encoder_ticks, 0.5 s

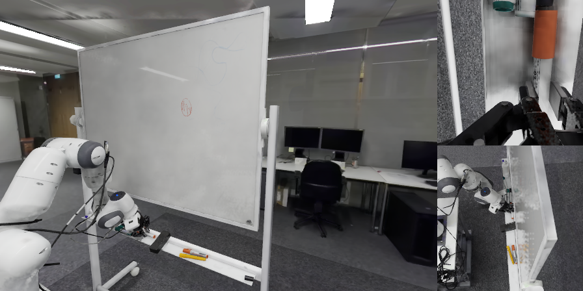R joints 10 30 10 -135 41 199 63, 581 98 13, 49 0 -87, 87 1 49, 20. Camera -181 -741 711, 89 44 -16, 44 -90 1
2156,2392,2162,510,2519,4311,2768,20

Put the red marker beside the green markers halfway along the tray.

2358,2190,1905,414,2547,4109,2749,0
